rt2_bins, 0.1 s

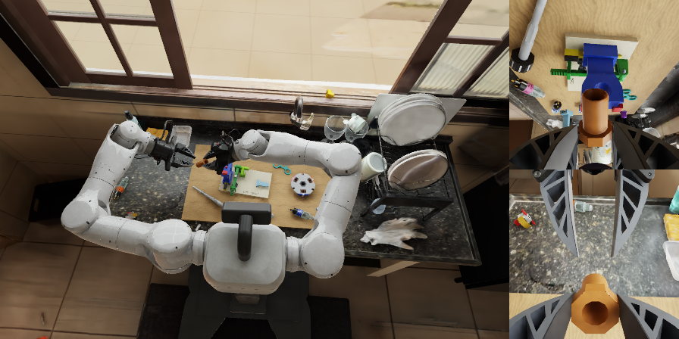R 384 190 188, 0 82 -57, 100 0 0, 32. L 384 246 202, 1 -79 -61, 100 1 1, 37. Camera -178 -25 1209, 47 2 -88, 6 -100 1

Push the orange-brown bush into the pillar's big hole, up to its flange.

0 128 128 128 129 129 128 255 128 128 127 128 128 128 148
